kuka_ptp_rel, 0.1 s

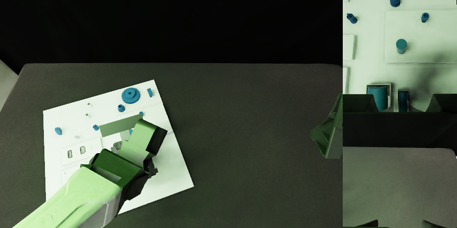R joints 0 73 72 -42 0 0, 336 -253 232, 73 -1 -68, -1 -100 1, 74. L joints -26 99 59 -30 -21 -42, 319 130 30, 45 17 -88, 33 -94 -2, 25. Camera 201 32 567, 47 3 -88, 1 -100 -2

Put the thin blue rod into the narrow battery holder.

L: PTP_REL {A1 0.87, A2 -0.34, A3 0.97, A4 -0.05, A5 1.51, A6 3.71}
L: GRIP(24.3)
